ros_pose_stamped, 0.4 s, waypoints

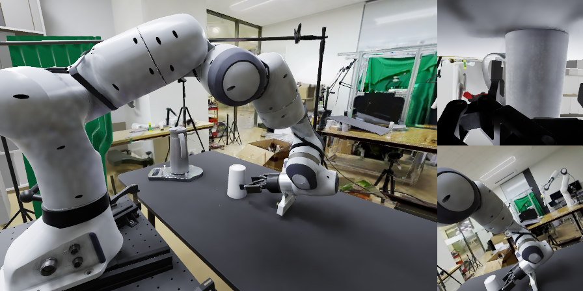R 577 44 67, -16 94 -30, -98 -18 -2, 84. Camera -21 -492 456, 62 74 -27, 77 -64 0
pose: {position: {x: 0.5768, y: 0.0442, z: 0.0673}, orientation: {x: -0.622, y: 0.513, z: 0.449, w: 0.384}}
gripper: {position: 0.0839}

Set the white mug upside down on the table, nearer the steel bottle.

pose: {position: {x: 0.5832, y: 0.0083, z: 0.1302}, orientation: {x: -0.624, y: 0.514, z: 0.457, w: 0.371}}
gripper: {position: 0.0844}
